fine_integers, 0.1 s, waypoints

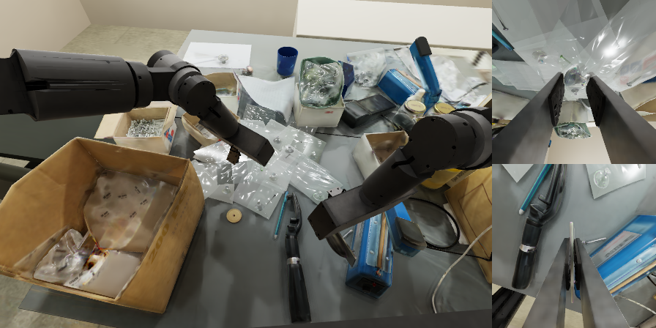R 329 -209 101, 9 3 -100, 32 -95 0, 3. L 547 -48 97, 34 -31 -89, 67 74 0, 24. Base. Head -3 54. Camera 153 -8 585, 59 -4 -81, -6 -100 0
32943,-20855,10134,-30773,-5056,-1485,315,54694,-4843,9708,9608,25028,-2418,2389,0,0,0,-589,9490

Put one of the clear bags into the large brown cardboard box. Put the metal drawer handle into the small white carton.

36275,-23432,12183,-31290,-3392,-1531,0,54525,-4086,15115,8767,25683,-2130,0,-47,-24,-5,-576,9371
